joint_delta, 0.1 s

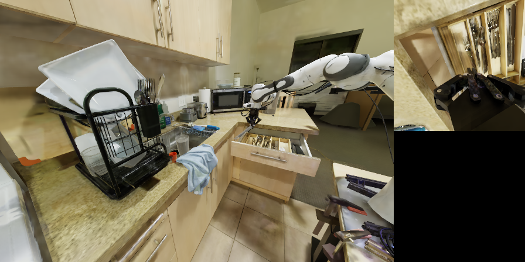R joints -50 52 27 -71 -19 117 -102, 642 -377 4, 1 7 -100, -99 16 0, 6. Camera 327 672 382, 63 -69 -36, -75 -66 -5

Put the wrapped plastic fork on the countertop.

R465493495538549460557494
